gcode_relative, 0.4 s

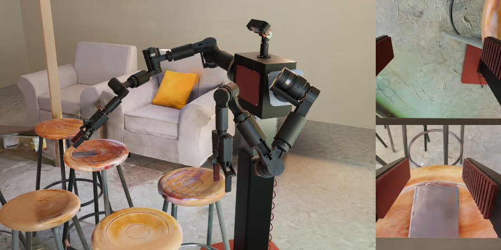R 853 -252 835, 75 3 -66, 6 -100 2, 57. L 366 481 873, -3 2 -100, 3 -100 -2, 86. Camera 944 1676 1605, -32 -88 -34, -94 34 0

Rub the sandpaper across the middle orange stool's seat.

T1 G91 G1 X25.8 Y-2.0 Z-26.7 A-1.8 B-1.1 C1.4 S62.2
